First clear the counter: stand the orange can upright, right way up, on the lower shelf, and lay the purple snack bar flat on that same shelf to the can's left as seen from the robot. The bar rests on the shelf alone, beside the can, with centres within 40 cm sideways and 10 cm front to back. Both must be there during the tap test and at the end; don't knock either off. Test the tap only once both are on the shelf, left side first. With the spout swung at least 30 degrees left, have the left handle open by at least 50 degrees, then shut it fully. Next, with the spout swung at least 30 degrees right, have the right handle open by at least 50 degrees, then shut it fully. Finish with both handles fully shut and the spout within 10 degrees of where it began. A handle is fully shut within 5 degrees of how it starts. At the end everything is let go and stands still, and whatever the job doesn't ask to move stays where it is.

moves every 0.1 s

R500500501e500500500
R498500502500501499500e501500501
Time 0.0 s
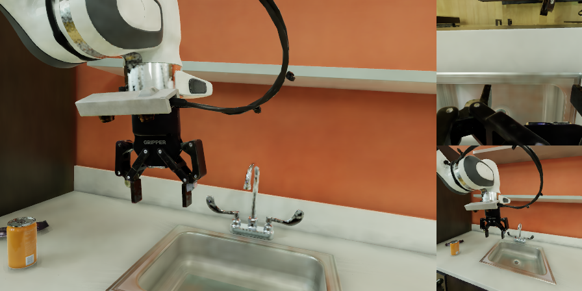C508 R479545359511599496406512531084e408435271

R497501505499502499500e502499503
R494502509499503498500e504498505
R491503514499505496500e505497507
R489503518498506495500e507497510
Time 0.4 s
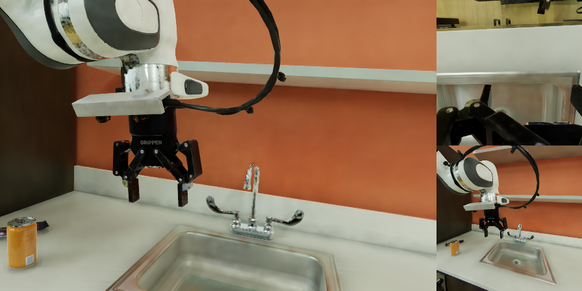C508 R477545361512599495407513534084e409435271

R488504521498507493500e508496513
R486504525498508492500e509495515
R485504528499509491500e509495518
R483504531500510490500e510495520
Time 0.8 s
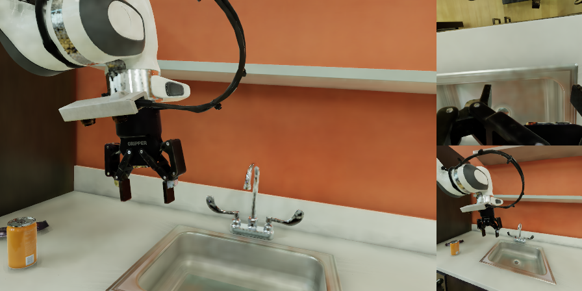C508 R471547367517598493411519541084e411434274

R481504533501510490500e510495522
R477505535501511489500e510495524
R474506537502511489500e509495526
R470507538504511489500e508495528
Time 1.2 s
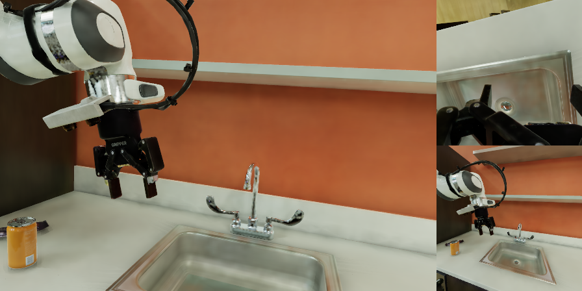C508 R464548375524597492416525549084e413433278

R467507539505511488500e506495529
R463508538506511488500e505496529
R459508537508511489500e503496530
R456509537509510490500e502497530
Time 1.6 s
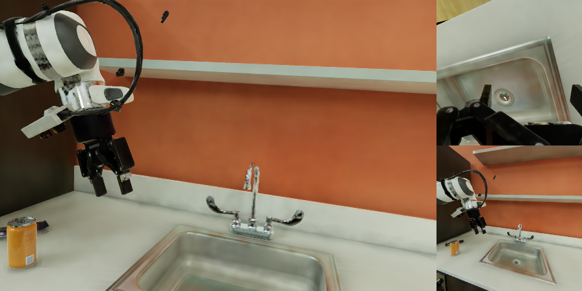C508 R450551386534594494426531560084e415432285

R453510535510510490500e500498530
R450510533511509491500e499498530
R447511531512509492500e497499530
R445511529513509493500e495499529
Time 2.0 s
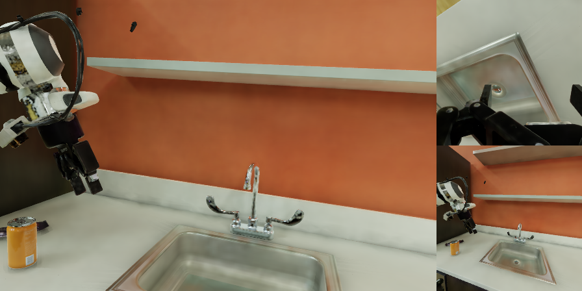C508 R434554394542591501434530569084e415432291

R444512526514508494500e494500528
R444512523514507495500e492501527
R443512520514507496500e491501526
R444512517514507498500e491501525
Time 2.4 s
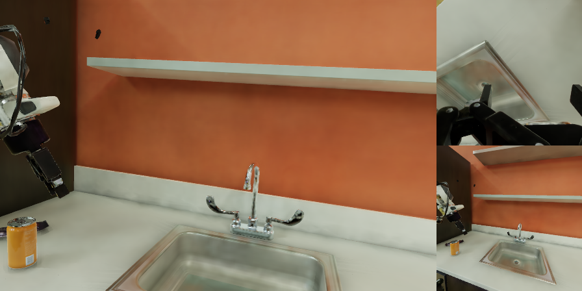C508 R417558399546588509441523578084e413432297

R444512515514506499500e490502523
R446512512513505500500e490502522
R449512509512505500500e489502520
R452511507512504501500e489503518
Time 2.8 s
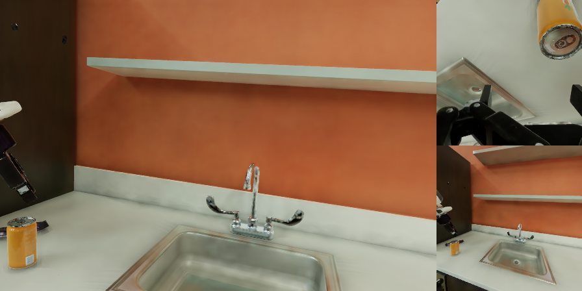C508 R401561400547586518445513583084e410432302

R456510506511504501500e490503516
R461509504510503502500e491502515
R466508504508503502500e492502513
R471506504507502502500e493502511
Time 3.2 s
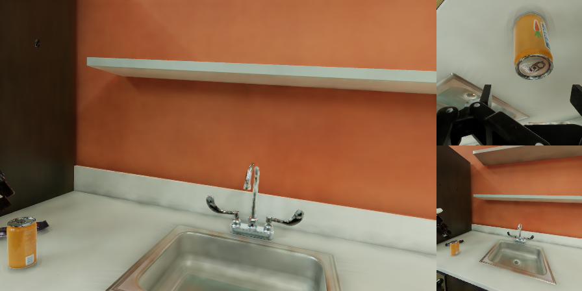C508 R391564400547585523448505585084e408433305

R477505504506501502500e494502510
R484503505504501501500e496502508
R490502505503500501500e497501506
R494501506
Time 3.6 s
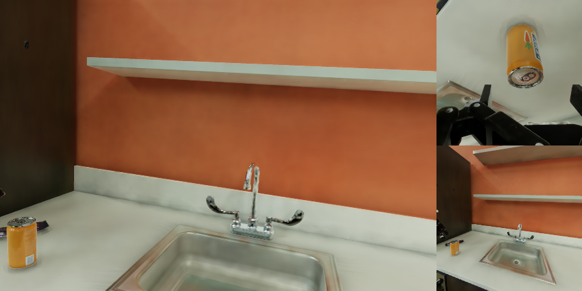C508 R385565399546585526449502586084e407433306

R497500507
R497500506
R497501506
R498501505
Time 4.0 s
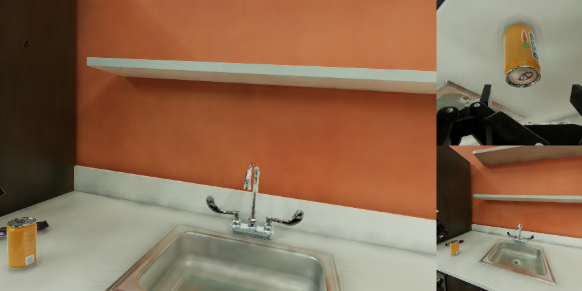C508 R385565400545585527449501586084e407433306

R498501504
R499501502
hold
hold
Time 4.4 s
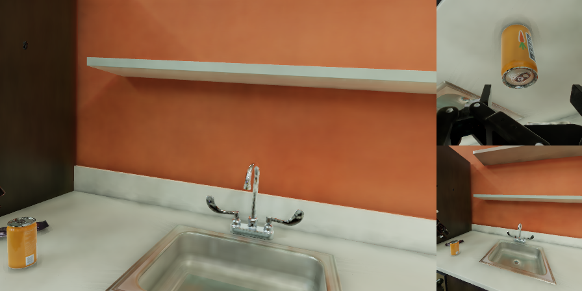C508 R384565401545585527449500586084e407433307

hold
hold
R506510502
R510521503
R515531504
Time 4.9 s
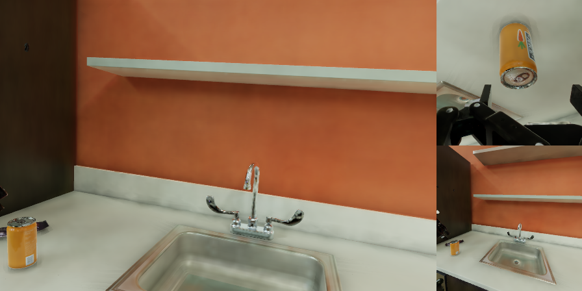C508 R386567402545584528448499585084e406434309

R518538503
R514530501
R513527502
R511523503
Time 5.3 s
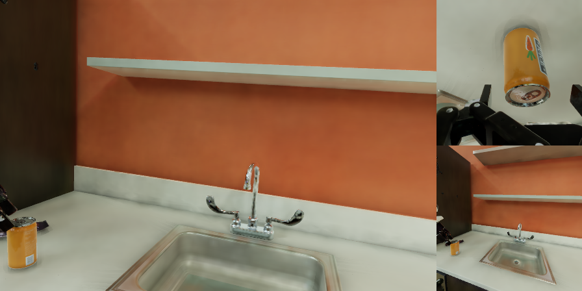C508 R390576403546585527448500586084e405435317

R510520505
R508515505
R506513505
R505511505
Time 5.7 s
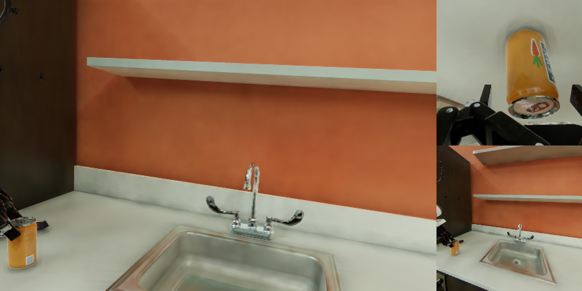C508 R393581404546585527448500586084e405437321

R505510505
R505510505
R505510504
R505510504
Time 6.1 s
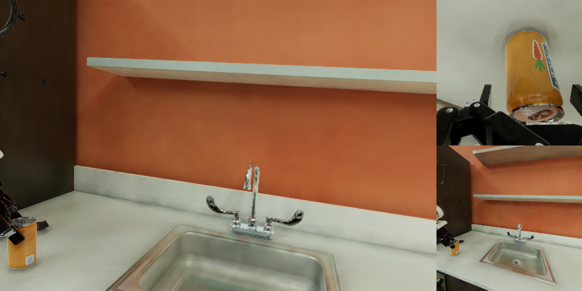C508 R394584404546585527448500586084e405438324

R505509504
R504507504
R502504503
R501502502
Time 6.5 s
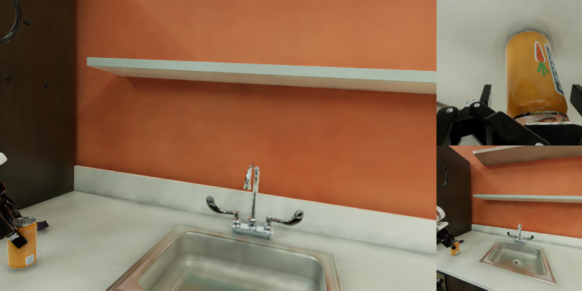C508 R395586405546585527448501586084e404439326

hold
hold
hold
R501500501500500500460
R500500500500500500460
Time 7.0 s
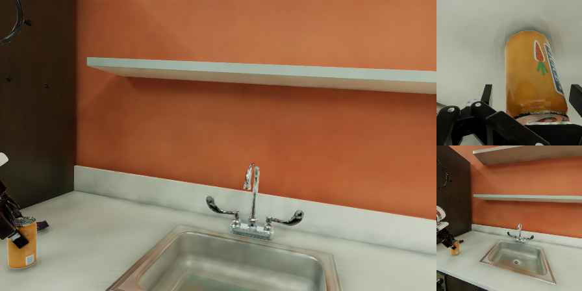C508 R395586405546585527449500586078e405439326

R499500500500500500460
R499500500500500500460
R499500500500500500460
R499500499500500500460
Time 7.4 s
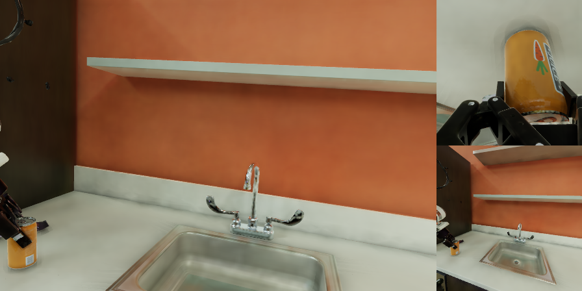C508 R395586406545585527449500586058e405439326

R499500499500500500460
R499500499500500500460
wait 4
R501481500
R502463500
R508440504500498500490
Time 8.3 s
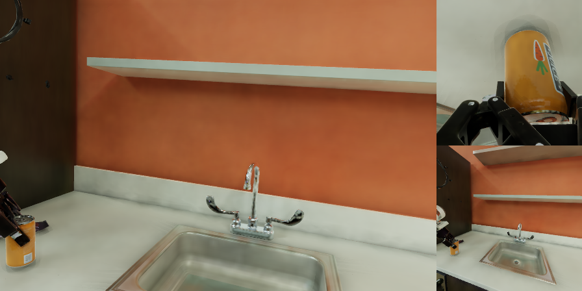C508 R394584406544585527449499586058e405438324

R517421507500496499490
R530413510500493498490
R529433502499494498490
R534437501498493498490
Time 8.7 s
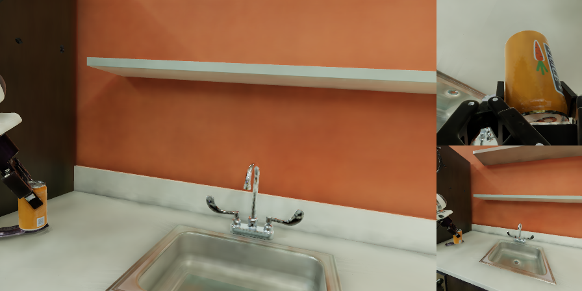C508 R399564412543585531444497583058e410433310

R537439502497492498490
R541434507497490498490
R544428510497489499490
R544425511498489499490
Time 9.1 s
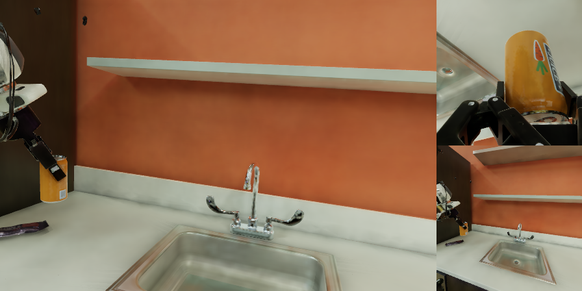C508 R409547417541585534437499578058e414432298

R542424512498489500490
R540425513497488500490
R539426514497488500490
R538427515497488500490
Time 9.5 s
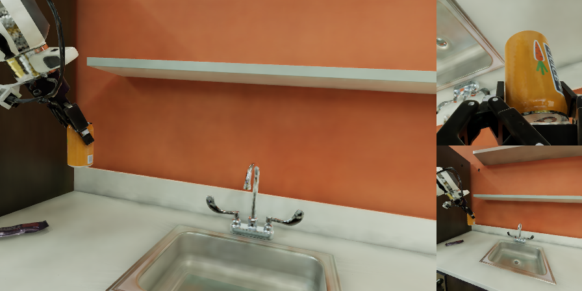C508 R422527423537584539429499570058e418432288

R537428515497488500490
R535429515496487501490
R534430516496487501490
R533430516496487502490
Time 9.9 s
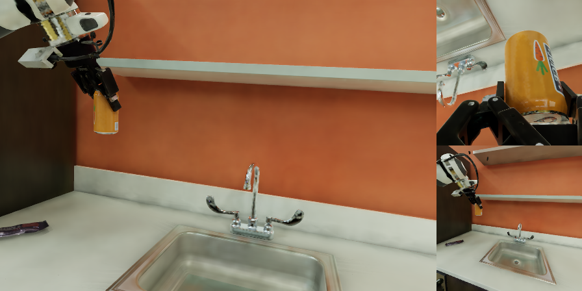C508 R435506429534584543422500563058e421433284

R532431517496487502490
R531431518496486502490
R530431519496486502490
R530432521496486502490
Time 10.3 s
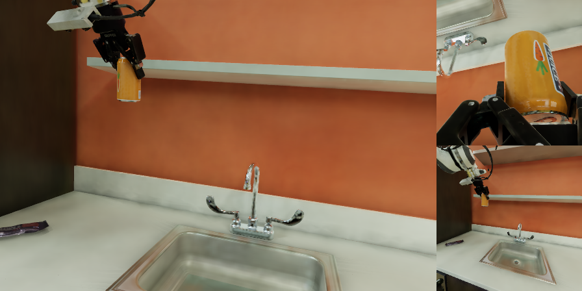C508 R446486434529584546416500554058e424433285

R530432523495486502490
R531433525495486502490
R531433527496486501490
R531432529496485501490
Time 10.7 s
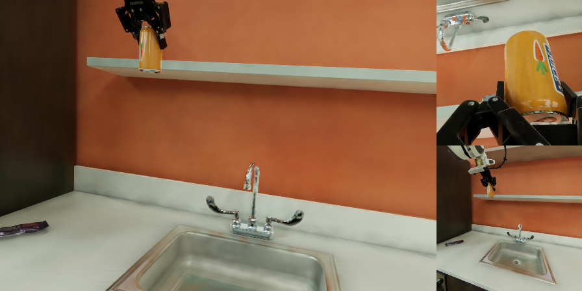C508 R458467440523585547411500545058e425432291

R528436528496486501490
R525438527497486501490
R514456521497489500490
R505472515498492500490
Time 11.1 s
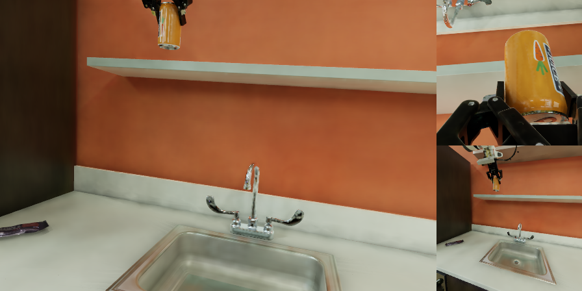C508 R467452445519585548407500537058e424433302

R497485510498494500490
R494492505498495501490
R494493502498496502490
R495493499498496502490
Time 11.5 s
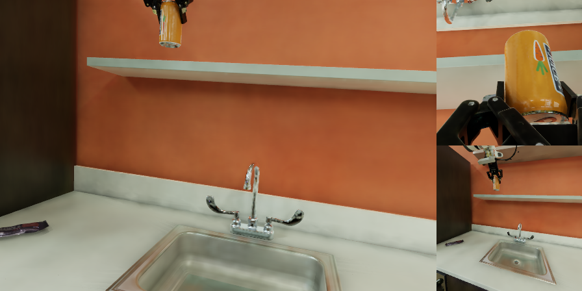C508 R466451447518586547406501535058e423433306

R496492499499496501490
R498495499
R499498500
hold
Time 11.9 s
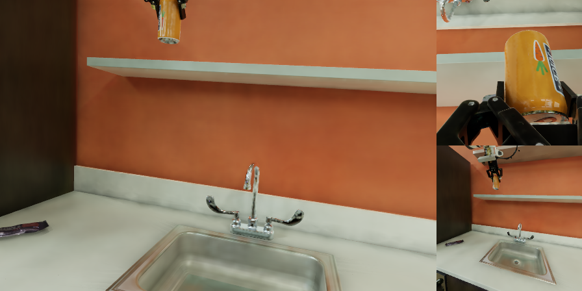C508 R465449447516586547405500532058e423433307

R500502501
R500502500
hold
hold
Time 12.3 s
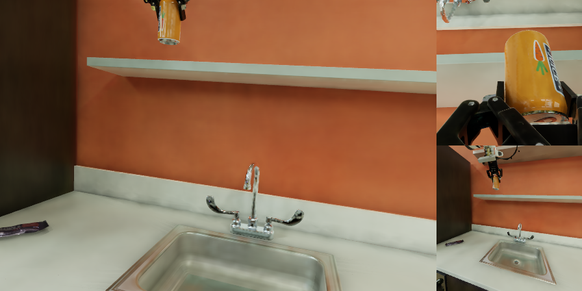C508 R465449447516587547405501532058e423433307

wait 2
R503501511
R507502522
R510503533
R513504541
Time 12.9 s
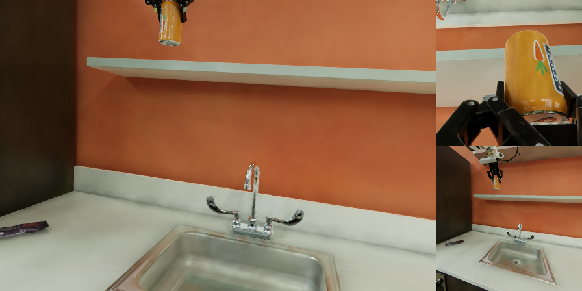C508 R466450452514587548405498531058e422434312

R516504545
R517504546
R519503545
R520503544
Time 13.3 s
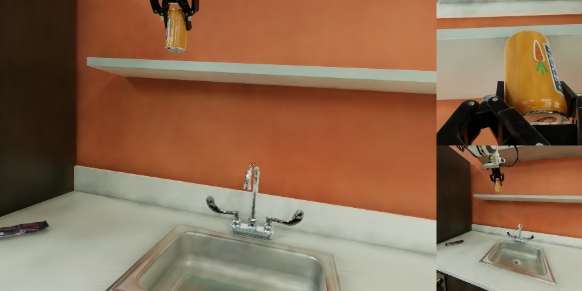C508 R468452464514586548405498531058e420438326

R517501532
R517502529
R515503526
R515502524
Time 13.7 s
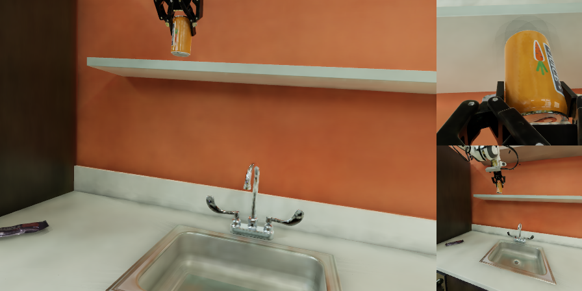C508 R471453472515587547405500531058e420444337

R514502518
R513505513
R511507508
R510507505
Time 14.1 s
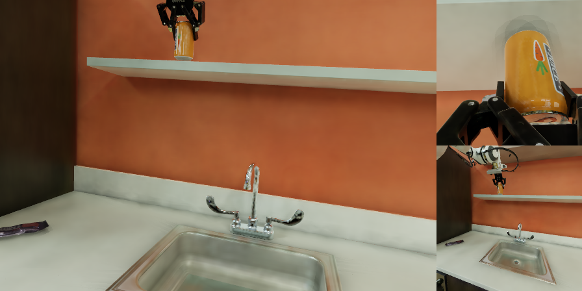C508 R472456476517587547405501531058e422448343

R509507504
R510506503
R510507504
R510508504
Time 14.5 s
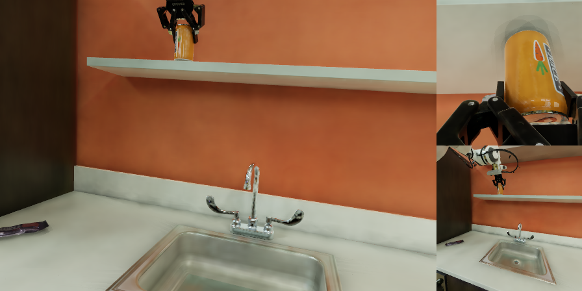C508 R472458476517587546405502531058e421448343

R510507503
R510504503503501501490
R510502503503501501490
R509501502503501501490
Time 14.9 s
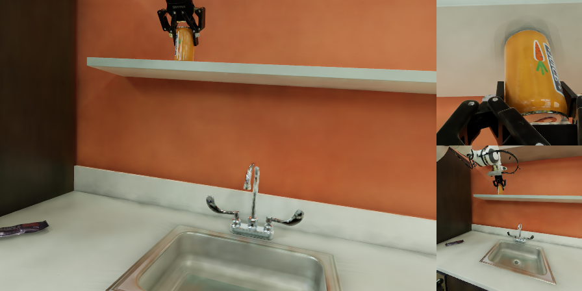C508 R472459477516588545405502531058e422448343

R509500502503501501490
R509500502503501501490
R507500501
R504500499
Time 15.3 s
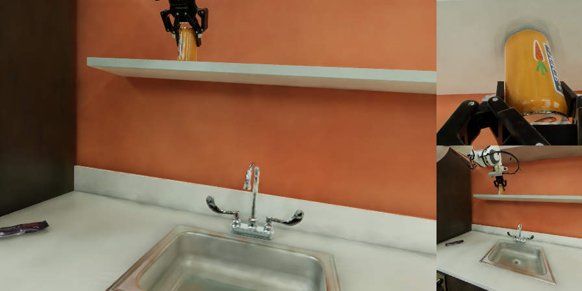C508 R475459478517587547405501532058e422448343

R500500498
R498500497
R498500498
R499500498
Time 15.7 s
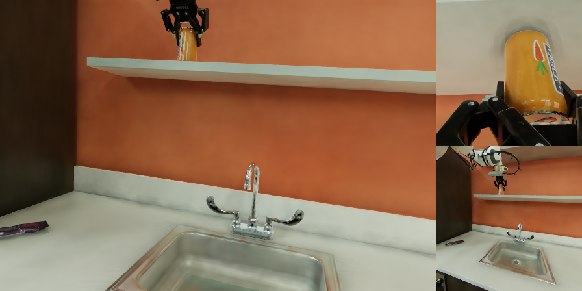C508 R475459477516586548405499532058e422448343

hold
hold
hold
hold
R500500500499500499527
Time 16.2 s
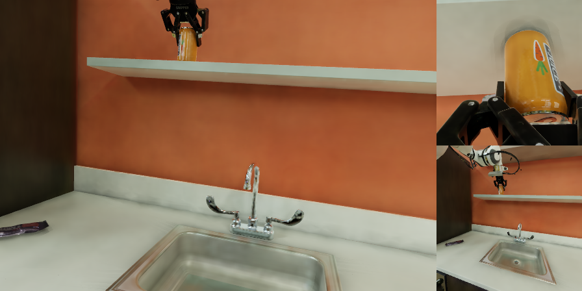C508 R474459477516586548405499532058e422448342

R500500500499500499527
R500500500499500499527
R500500500499500499520
R500501500499500499512
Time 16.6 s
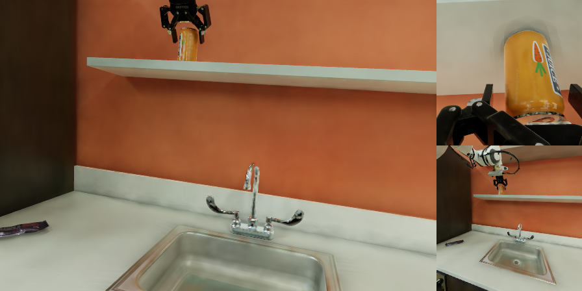C508 R474459477515586548405499532083e422448342

hold
R501502500
R502502500
R502502500
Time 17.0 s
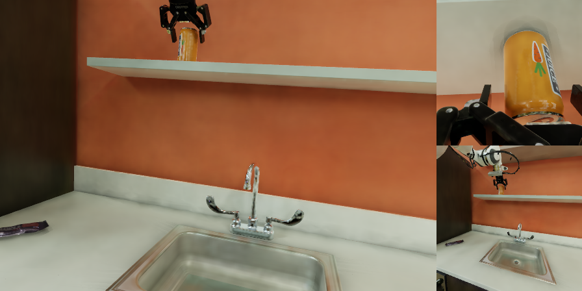C508 R474459477516586548405500532084e422448342

R501501500
hold
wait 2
R497497487
R493494474
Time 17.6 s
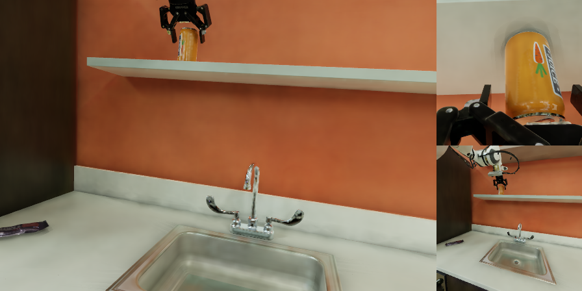C508 R474459477517587547405502532084e422447341

R488492461
R482491452
R479494448502501504500
R477500446503501505500
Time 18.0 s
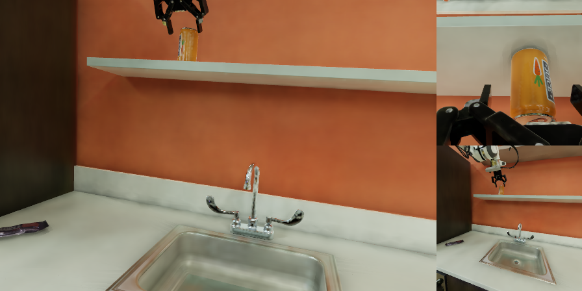C508 R473454466521587545406506533084e420441330

R474508447503499505500
R471513449503497506500
R465522453503493506500
R461527458503490505500
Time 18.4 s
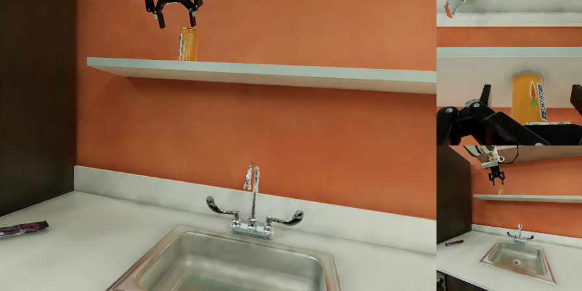C508 R468455452519587545405505530084e421434314

R458536468503485505500
R456542477503481504500
R456546486503477503500
R457547490502476502500
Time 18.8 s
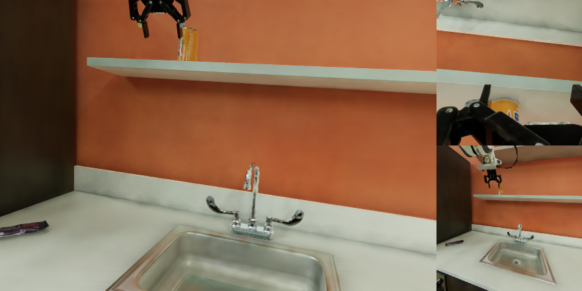C508 R460464447511588547401504515084e424433302

R457547493502475503500
R456545495503475504500
R457544496503475505500
R459543495503475505500
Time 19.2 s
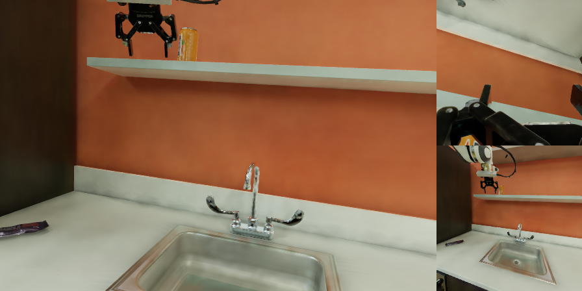C508 R451477446500589546400505491084e425433299

R459543495503475505500
R460542495503475505500
R459542495503475505500
R460542495503476505500
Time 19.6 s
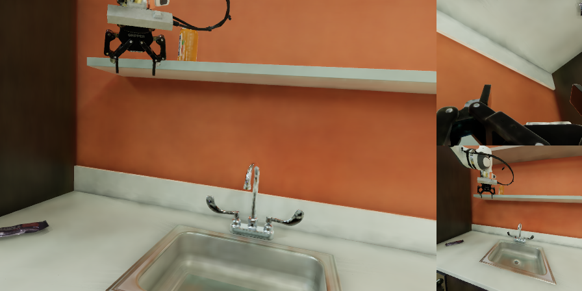C508 R442488446489589544406504467084e426433300

R460542496503476504500
R461542497503477504500
R462543499503477504500
R463544500503478504500
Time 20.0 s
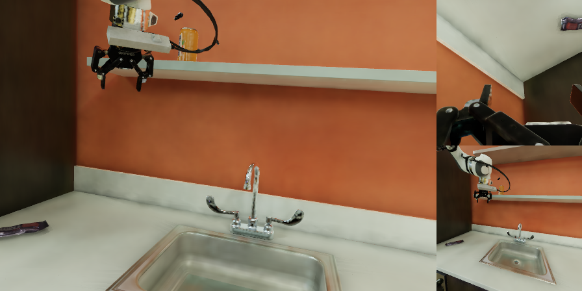C508 R432500444477589539416503445084e426433302

R464544501503478503500
R465544501503478503500
R466544501502479503500
R466544500502479503500
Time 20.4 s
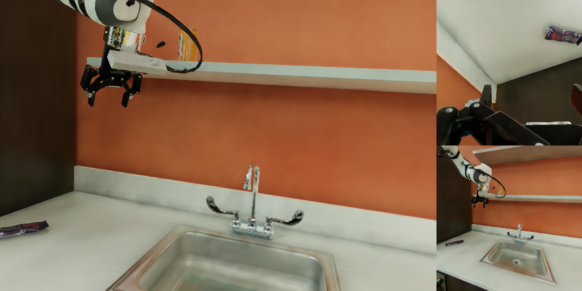C508 R423511445468589533431503427084e424433307

R466545499501479502500
R466545498501478502500
R466545497500478502500
R467544497500478503500
